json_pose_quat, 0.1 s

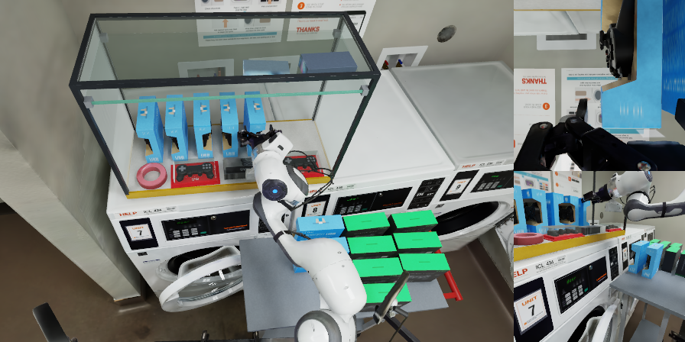R 776 -109 206, 95 6 -30, -7 100 0, 85. Camera 4 -12 1028, 58 -8 -81, -5 -100 7
{"arm": {"position": [0.776, -0.109, 0.206], "rotation": [0.590, -0.028, 0.806, 0.019], "gripper": 0.085}}

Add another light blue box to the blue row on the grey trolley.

{"arm": {"position": [0.794, -0.109, 0.203], "rotation": [0.594, -0.028, 0.803, 0.023]}}
